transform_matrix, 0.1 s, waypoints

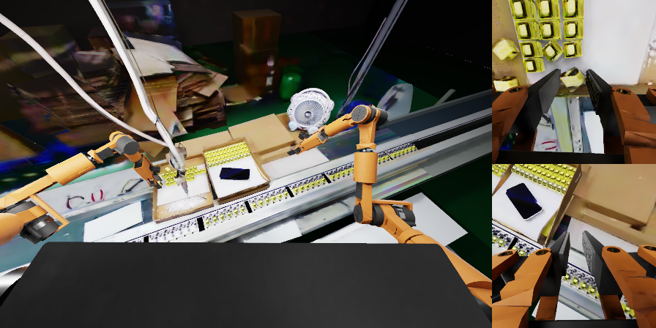R 584 -220 339, 32 38 -87, 76 -65 0, 18. L 511 450 164, 2 -5 -100, -96 -28 0, 36. Base. Camera 55 -2 921, 61 0 -79, 0 -100 1
right matrix: 0.563 0.761 0.323 0.584 0.657 -0.649 0.384 -0.220 0.501 -0.004 -0.865 0.339; gripper: 0.018
left matrix: 0.276 -0.961 0.015 0.511 -0.960 -0.276 -0.051 0.450 0.054 -0.001 -0.999 0.164; gripper: 0.036
base: 0.000 0.000 0.000

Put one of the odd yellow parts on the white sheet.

right matrix: 0.565 0.762 0.316 0.585 0.659 -0.647 0.383 -0.220 0.496 -0.009 -0.868 0.339; gripper: 0.019
left matrix: 0.282 -0.959 0.015 0.508 -0.958 -0.282 -0.044 0.460 0.046 -0.002 -0.999 0.190; gripper: 0.031
